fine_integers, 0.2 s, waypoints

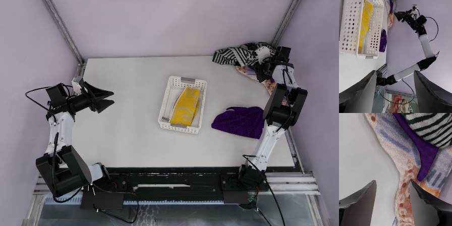R 533 -476 106, 69 3 -72, 38 -87 32, 43. L 298 260 256, 63 -75 -21, 8 -21 97, 50. Camera -182 -7 953, 50 2 -87, 0 -100 -3
53303,-47565,10597,26819,7265,10867,4291,29768,26013,25625,17330,5579,5518,5017

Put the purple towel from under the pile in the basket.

55412,-50906,10194,26104,6026,10854,4372,29767,26011,25624,17329,5579,5514,5050
